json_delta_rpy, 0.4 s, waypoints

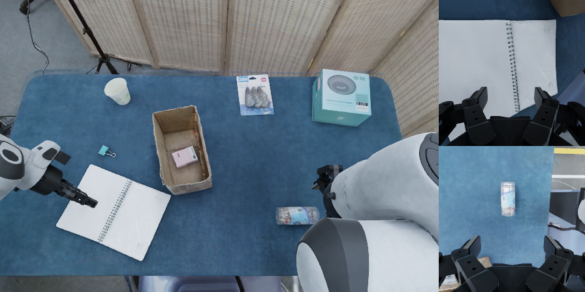R 331 -251 319, 1 0 -100, -100 0 -1, 85. L 394 333 86, -27 -48 -83, -40 -73 55, 64. Camera 267 -33 863, 35 -2 -94, -1 -100 2

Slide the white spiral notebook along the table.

{"left": {"position": {"x": -0.7, "y": 25.4, "z": -22.8}, "rotation": {"roll": -3.3, "pitch": 1.1, "yaw": 2.6}}}
